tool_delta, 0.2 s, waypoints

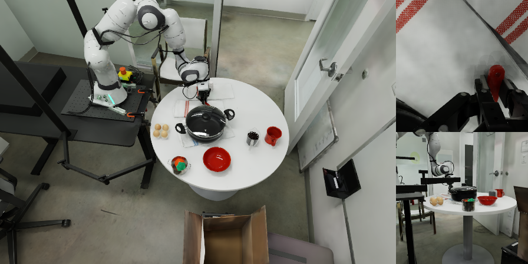R 55 1145 1053, 10 99 -10, 67 1 74, 15. Camera 1171, 1 82 57, 100 -1 0

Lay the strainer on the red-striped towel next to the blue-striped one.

R500502502500499500485
